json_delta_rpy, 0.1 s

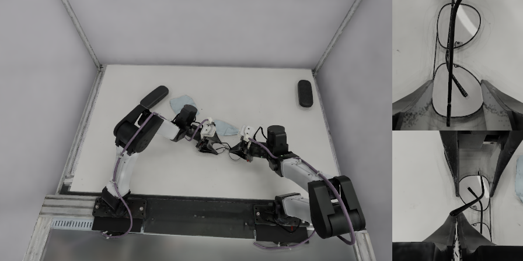R 228 -121 91, 29 90 -33, 95 -30 1, 3. L 274 -69 18, -32 -92 -25, -95 33 0, 50. Camera -182 -12 960, 49 4 -87, 5 -100 -2

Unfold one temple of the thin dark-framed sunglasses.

{"right": {"position": {"x": 3.6, "y": 8.5, "z": 7.1}, "rotation": {"roll": 0.0, "pitch": 0.2, "yaw": 0.0}}, "left": {"position": {"x": -0.3, "y": 0.4, "z": 0.0}, "grip": 0.08}}
